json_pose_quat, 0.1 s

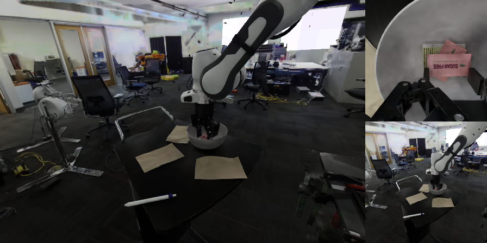R 624 -142 30, 2 -4 -100, -89 46 -3, 60. Camera 417 452 401, 41 -81 -42, -90 -44 -5
{"arm": {"position": [0.624, -0.142, 0.030], "rotation": [0.004, 0.518, -0.855, 0.022], "gripper": 0.060}}

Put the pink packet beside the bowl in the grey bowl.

{"arm": {"position": [0.622, -0.142, 0.031], "rotation": [0.007, 0.519, -0.855, 0.021], "gripper": 0.044}}
